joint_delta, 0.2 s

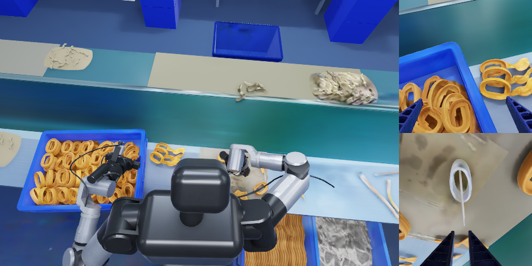R joints -68 -62 84 -114 -53 83 -125, 339 -287 66, 13 -28 -95, 92 39 1, 19. L joints 24 37 27 -142 55 59 98, 346 324 218, 79 -20 -58, -28 -96 -5, 103. Camera -83 -14 1275, 47 -1 -88, 1 -100 2

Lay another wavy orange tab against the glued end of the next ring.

R515473476517464502568523
